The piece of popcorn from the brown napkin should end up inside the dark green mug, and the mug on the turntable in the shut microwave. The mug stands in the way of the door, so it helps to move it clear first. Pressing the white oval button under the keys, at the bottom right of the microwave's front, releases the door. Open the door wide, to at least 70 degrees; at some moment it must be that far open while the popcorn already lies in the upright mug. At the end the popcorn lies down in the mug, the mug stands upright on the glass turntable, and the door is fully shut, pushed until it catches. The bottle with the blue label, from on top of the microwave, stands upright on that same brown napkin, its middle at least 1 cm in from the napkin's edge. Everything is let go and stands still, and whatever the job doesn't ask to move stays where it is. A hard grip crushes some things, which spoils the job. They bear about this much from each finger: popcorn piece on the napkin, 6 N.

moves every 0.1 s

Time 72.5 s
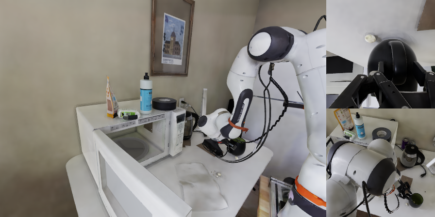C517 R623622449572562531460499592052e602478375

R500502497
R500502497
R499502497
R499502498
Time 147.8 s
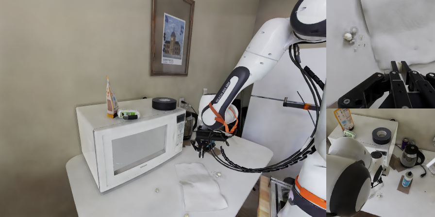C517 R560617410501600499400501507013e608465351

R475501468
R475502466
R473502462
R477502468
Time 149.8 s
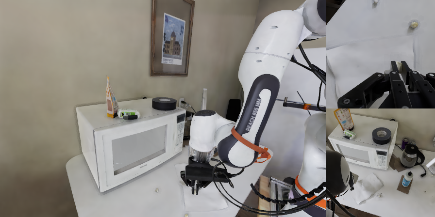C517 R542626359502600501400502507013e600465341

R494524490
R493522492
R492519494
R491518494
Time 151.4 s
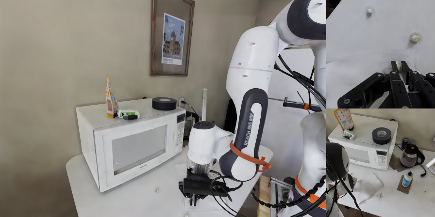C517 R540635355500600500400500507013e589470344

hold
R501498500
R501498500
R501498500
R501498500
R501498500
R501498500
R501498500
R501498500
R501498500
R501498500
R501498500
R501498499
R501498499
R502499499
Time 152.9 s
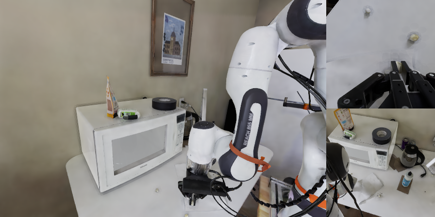C517 R540634355500600500400500507013e589470344

R503499499
R503500499
hold
hold
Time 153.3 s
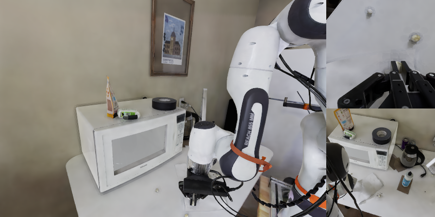C517 R540634355500600500400500507013e589470344

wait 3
R500504500
R500509499
R500509499
R500508499
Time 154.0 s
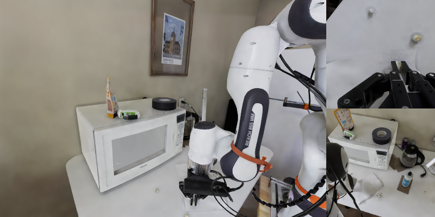C517 R541635355500600501400500507013e589470343

R499508499500500500516
R498508499500500500516
R498508499499500500513
R498508499
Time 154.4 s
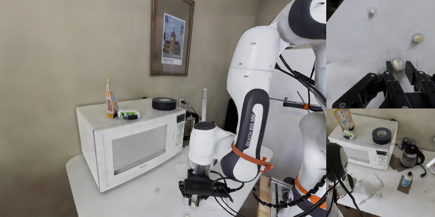C517 R541635355501600501400501507028e588470343

R498507500
R497505500
R496503501
R496501502
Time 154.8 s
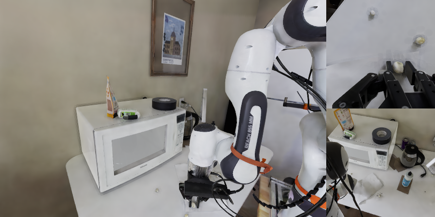C517 R541637355501600500400501507028e587471344

R497500502
R498500501
hold
R500485500
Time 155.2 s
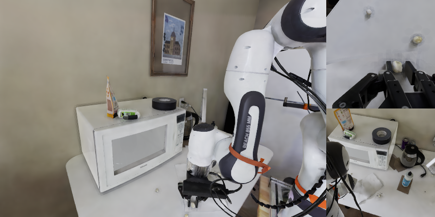C517 R540637355500600500400500508028e587471344

R501470500
R501453504501500500532
R503439508501500499532
R504427513502500499530
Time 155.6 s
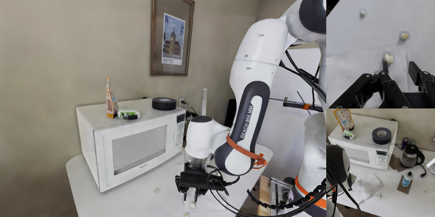C517 R537627356499600499400500508044e596467342

R505420515502499499520
R506417516501499499511
R505417516
R506439510
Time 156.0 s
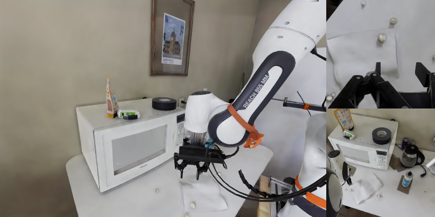C517 R535606362500600501400499508060e614461332

R507462504
R510483498
R510494496
R510498496
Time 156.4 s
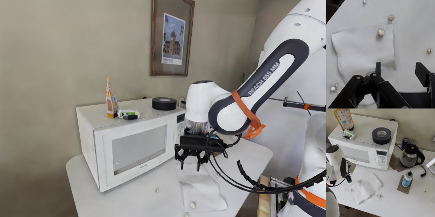C517 R535600363500600501400500507060e621460329

R508498497
R505497497
R503497497
R502497497
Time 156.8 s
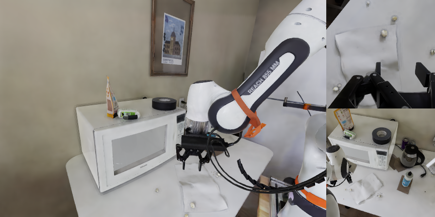C517 R537599363501600500400501507060e622460328

R501498497
R500499498
hold
hold
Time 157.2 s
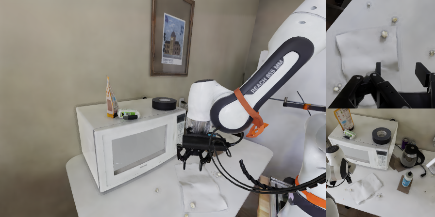C517 R537599362500600500400500507060e623460328

hold
hold
hold
hold
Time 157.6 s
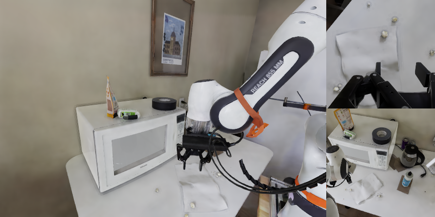C517 R537599362500600500400500507060e623460328

hold
hold
hold
hold
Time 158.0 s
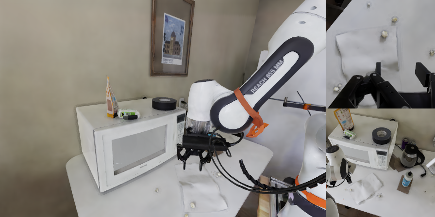C517 R537599362500600500400500507060e623460328

hold
hold
hold
hold
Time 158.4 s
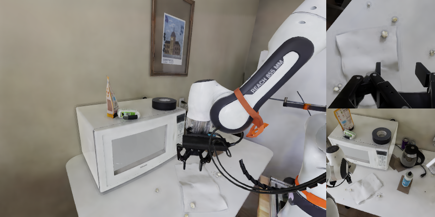C517 R537599362500600500400500507060e623460328

done
